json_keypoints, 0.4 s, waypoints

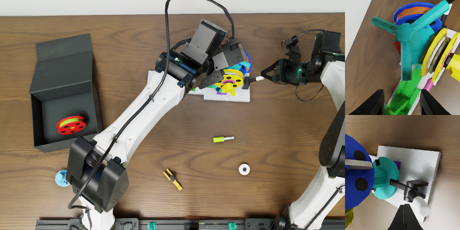R 458 -231 108, 34 63 -70, 14 -77 -62, 0. L 426 -55 229, 51 -37 -78, -84 -40 -36, 32. Camera 42 40 915, 33 2 -94, 0 -100 -2
{"right": {"points": [417.1, -306.6, 191.6, 456.5, -223.4, 113.9, 459.3, -238.8, 101.4]}, "left": {"points": [365.5, -10.6, 322.0, 404.4, -66.0, 219.5, 448.6, -44.9, 238.3]}}

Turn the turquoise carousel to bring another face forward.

{"right": {"points": [417.4, -306.7, 192.3, 456.8, -223.9, 114.3, 459.5, -239.3, 101.9]}, "left": {"points": [373.5, -14.8, 313.2, 411.8, -74.0, 212.6, 456.2, -53.5, 231.0]}}
